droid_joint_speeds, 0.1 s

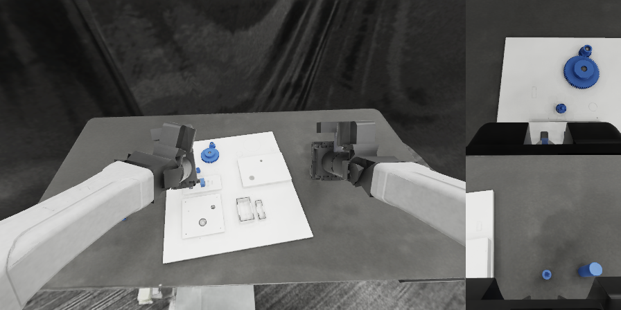R joints -3 107 68 -8 1 0, 457 -274 40, 68 -4 -74, -6 -100 1, 33. L joints -21 113 82 -23 -15 -22, 449 109 51, 61 4 -79, 9 -100 2, 6. Camera 157 -11 544, 61 -2 -79, -6 -100 -2

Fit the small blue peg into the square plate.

[-0.03, 0.15, 0.12, -0.01, -0.04, 0.02, 0.55, 0.00, 0.03, -0.04, 0.03, 0.00, 0.00, 1.00]
